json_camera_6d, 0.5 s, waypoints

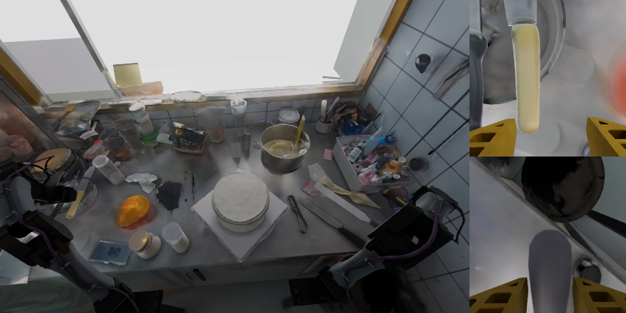R 602 300 745, 7 74 67, -71 51 -48, 28. L -690 173 810, 0 39 92, 99 -12 5, 47. Camera 880, -3 -65 -76
{"right": {"position": [0.602, 0.300, 0.745], "rotation": [0.696, 0.445, -0.563, -0.714, 0.507, -0.482], "gripper": 0.028}, "left": {"position": [-0.690, 0.173, 0.810], "rotation": [-0.131, -0.911, 0.391, 0.991, -0.122, 0.049], "gripper": 0.047}}

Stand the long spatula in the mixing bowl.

{"right": {"position": [0.602, 0.285, 0.731], "rotation": [0.691, 0.443, -0.571, -0.714, 0.538, -0.448], "gripper": 0.000}, "left": {"position": [-0.690, 0.173, 0.810], "rotation": [-0.131, -0.911, 0.391, 0.991, -0.122, 0.049], "gripper": 0.048}}
